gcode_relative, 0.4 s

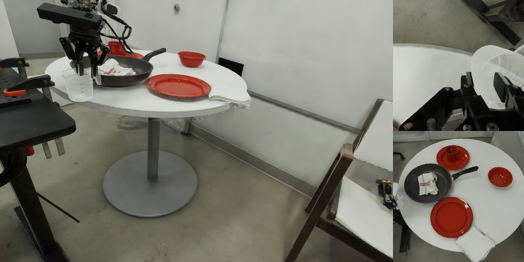R 315 -110 89, -5 7 -100, -63 77 9, 33. Camera 26 -760 307, 69 51 -51, 65 -75 13

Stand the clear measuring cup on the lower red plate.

G91 G1 X0.0 Y0.3 Z0.6 A0.0 B0.0 C0.0 S31.7
